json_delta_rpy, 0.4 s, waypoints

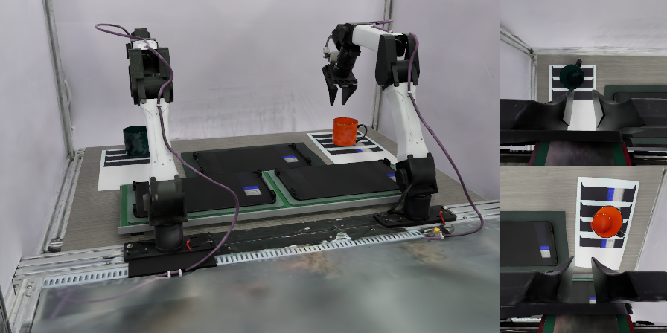R 496 -298 188, 52 1 -86, 0 -100 0, 37. L 594 321 200, 77 0 -63, 1 -100 1, 38. Camera -914 343 565, 90 -22 -38, -24 -97 0

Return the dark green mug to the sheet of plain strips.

{"right": {"position": {"x": -0.1, "y": -0.2, "z": 0.3}, "rotation": {"roll": 0.0, "pitch": -0.1, "yaw": 0.0}, "grip": 0.43}, "left": {"position": {"x": -24.7, "y": -11.5, "z": -17.9}, "rotation": {"roll": 0.3, "pitch": 1.9, "yaw": -0.2}}}
